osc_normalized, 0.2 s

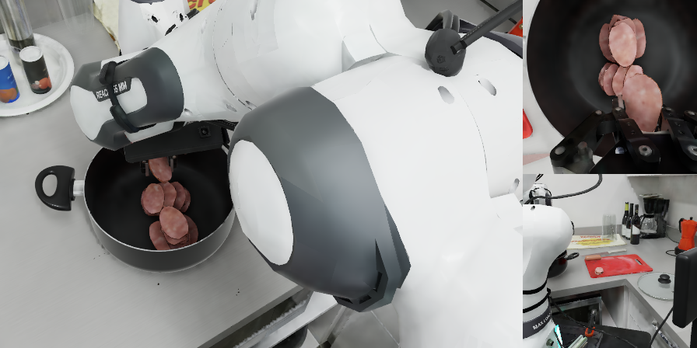R 551 255 102, -3 2 -100, -22 98 3, 33. Camera 9 199 857, 57 -12 -81, -6 -99 10

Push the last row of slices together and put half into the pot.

[-0.003, 0.003, -0.064, -0.002, 0.006, -0.003, 1.00]
